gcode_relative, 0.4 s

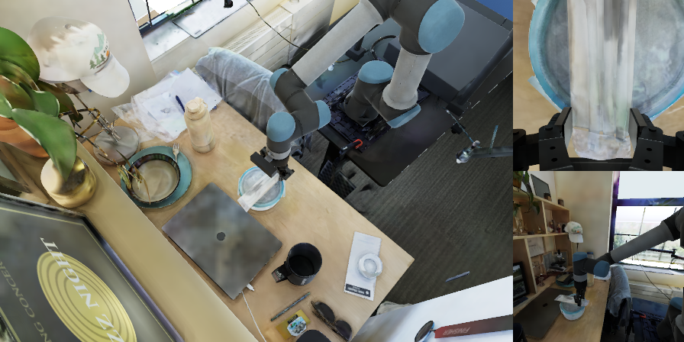R 520 20 125, 0 0 -100, 7 -100 0, 44. Camera 935 387 1208, -30 -34 -89, -75 67 0

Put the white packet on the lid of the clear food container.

G91 G1 X0.0 Y0.6 Z-4.1 A-0.2 B0.1 C0.1 S66.2
